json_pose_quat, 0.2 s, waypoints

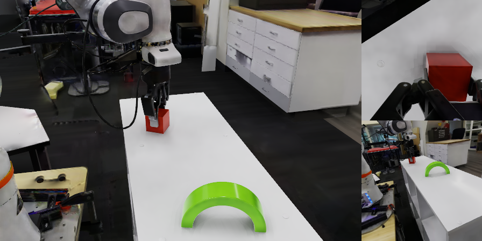R 356 227 30, 0 0 -100, 47 88 0, 51. Camera 282 -507 401, 16 88 -45, 98 -19 0
{"arm": {"position": [0.356, 0.227, 0.030], "rotation": [0.002, 0.244, 0.970, 0.000], "gripper": 0.051}}

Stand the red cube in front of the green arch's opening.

{"arm": {"position": [0.356, 0.210, 0.056], "rotation": [0.001, 0.249, 0.968, 0.000], "gripper": 0.012}}
